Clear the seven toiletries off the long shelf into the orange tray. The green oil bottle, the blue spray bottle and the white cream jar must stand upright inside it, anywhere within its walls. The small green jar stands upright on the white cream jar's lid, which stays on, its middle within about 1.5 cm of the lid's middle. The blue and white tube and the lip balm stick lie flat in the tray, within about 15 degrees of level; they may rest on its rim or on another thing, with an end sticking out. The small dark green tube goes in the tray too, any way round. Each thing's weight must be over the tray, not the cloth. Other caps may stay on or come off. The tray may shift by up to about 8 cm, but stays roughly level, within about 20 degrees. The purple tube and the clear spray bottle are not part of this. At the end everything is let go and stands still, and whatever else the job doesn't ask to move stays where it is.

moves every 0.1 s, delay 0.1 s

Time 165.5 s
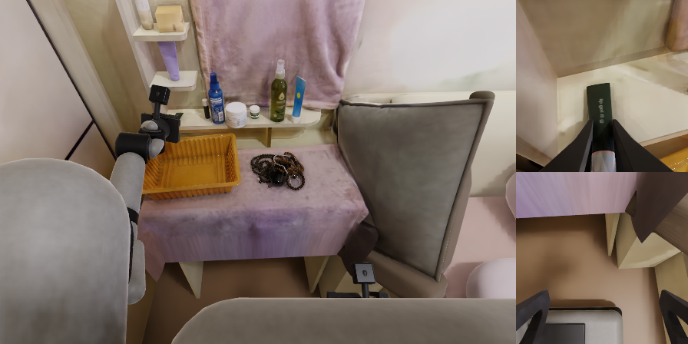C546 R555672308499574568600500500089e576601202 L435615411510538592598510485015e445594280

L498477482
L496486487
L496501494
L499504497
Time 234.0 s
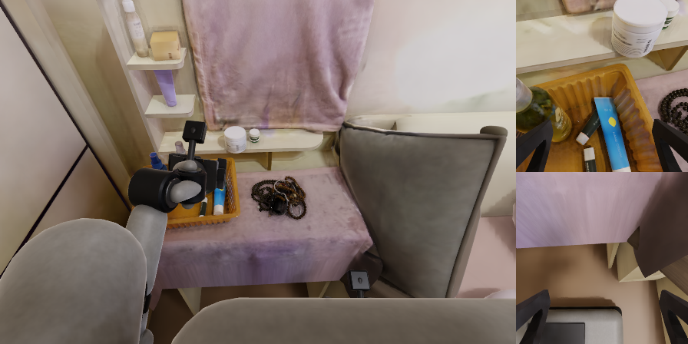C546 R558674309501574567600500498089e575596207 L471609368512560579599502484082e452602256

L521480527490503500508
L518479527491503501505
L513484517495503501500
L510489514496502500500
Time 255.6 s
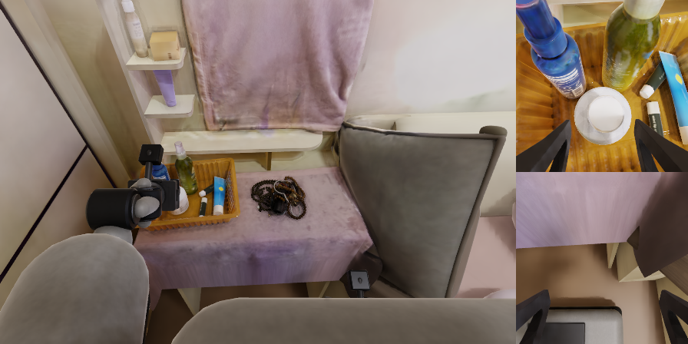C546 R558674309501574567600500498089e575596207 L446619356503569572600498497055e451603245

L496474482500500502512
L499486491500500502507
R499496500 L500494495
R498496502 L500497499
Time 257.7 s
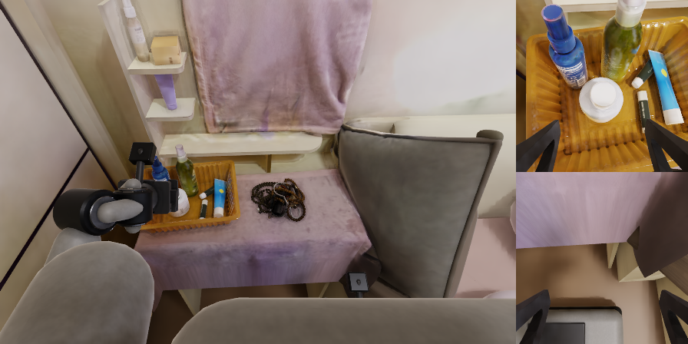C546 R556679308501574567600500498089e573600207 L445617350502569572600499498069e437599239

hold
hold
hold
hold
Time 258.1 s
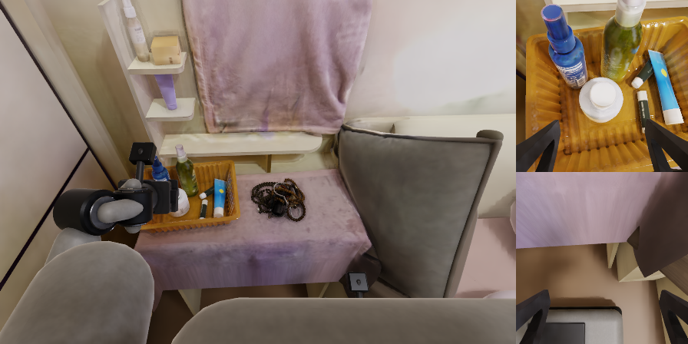C546 R556679308501574567600500498089e573600207 L445617350502569572600499498069e437599239

done
